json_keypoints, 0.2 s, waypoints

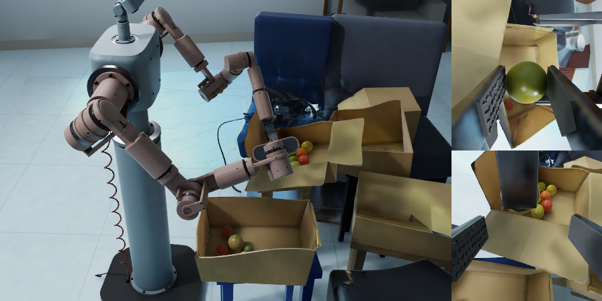R 527 -57 372, 7 80 -60, 95 14 29, 82. L 512 -19 383, 32 -58 -75, -6 -80 59, 37. Camera 488 -1562 1400, -8 82 -56, 100 10 0
{"right": {"points": [519.0, -152.8, 444.0, 478.8, -64.5, 357.1, 575.0, -50.2, 386.4]}, "left": {"points": [473.4, 50.0, 473.0, 510.1, -42.3, 399.8, 513.6, 3.8, 365.9]}}

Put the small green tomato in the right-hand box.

{"right": {"points": [518.7, -148.9, 445.3, 478.6, -60.3, 358.6, 574.7, -46.0, 388.3]}, "left": {"points": [473.1, 50.1, 472.7, 510.1, -41.0, 398.7, 513.6, 2.6, 366.6]}}
